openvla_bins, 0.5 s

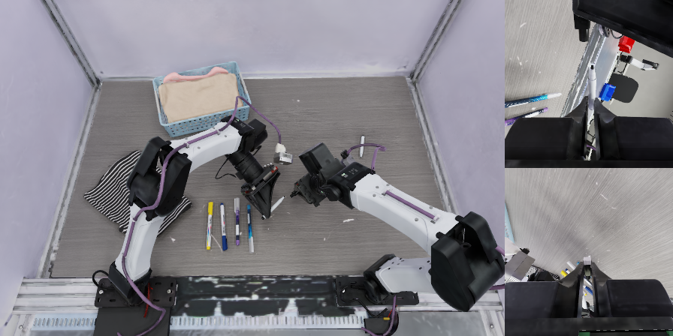R 130 57 934, -9 0 100, 60 80 6, 12. L 39 112 895, 62 77 13, 35 -13 -93, 8. Camera 949, -2 -49 -87

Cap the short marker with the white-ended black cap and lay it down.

124 131 126 127 128 128 0 128 128 128 128 128 128 0
